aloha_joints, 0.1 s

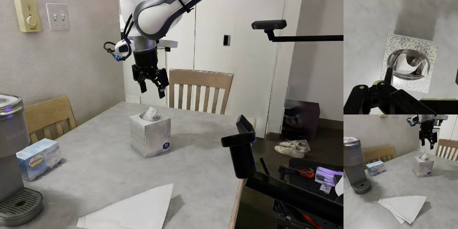R joints -10 27 5 -95 -15 117 -67, 649 -112 217, -7 -19 -98, -92 38 -1, 88. Camera 281 694 492, 32 -87 -37, -94 -35 0
[-0.174, 0.467, 0.085, -1.652, -0.268, 2.045, -1.162, 1.00]

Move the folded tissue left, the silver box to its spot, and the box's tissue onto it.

[-0.179, 0.470, 0.084, -1.641, -0.266, 2.034, -1.174, 1.00]
